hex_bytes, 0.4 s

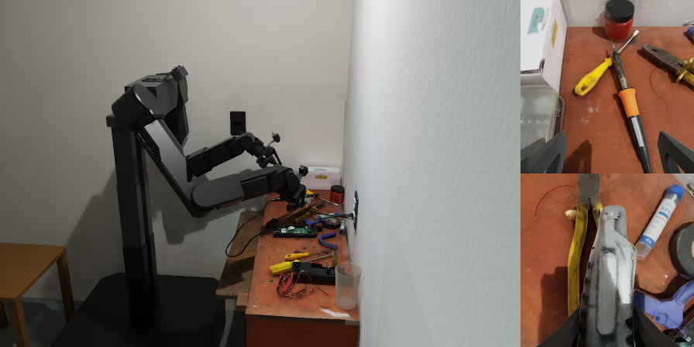R 141 727 1662, 38 84 39, 72 0 -69, 36. L 76 668 1910, 76 64 -9, -11 -1 -99, 70. Camera 802, 0 34 94, 100 0 0

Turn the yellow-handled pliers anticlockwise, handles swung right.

9096158DC7A58038ADFFF8008008008008008004D1
